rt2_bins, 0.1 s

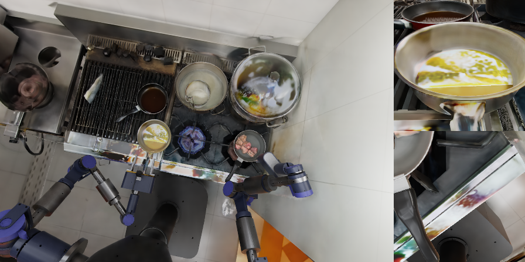R 414 -477 197, -4 1 -100, -67 -74 2, 90. L 344 137 112, 99 0 -16, 0 -100 -1, 90. Camera 388 -138 1240, 14 3 -99, 19 -98 0

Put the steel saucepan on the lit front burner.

0 128 128 128 128 128 128 1 127 128 127 128 128 127 1
